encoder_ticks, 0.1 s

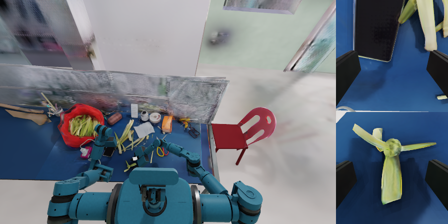R joints 152 -115 -8 26 -57 53 -82, 361 218 30, -27 65 -71, 92 38 0, 72. L joints -117 -88 106 -108 -12 133 -24, 463 419 88, 0 0 -100, 3 -100 0, 72. Camera -112 -31 1235, 65 -2 -76, 1 -100 3
3783,745,1952,2341,1404,2651,1113,72,720,1048,3255,818,1907,3557,1779,72

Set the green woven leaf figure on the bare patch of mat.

3783,744,1950,2338,1407,2652,1112,72,723,1047,3256,814,1907,3558,1779,72
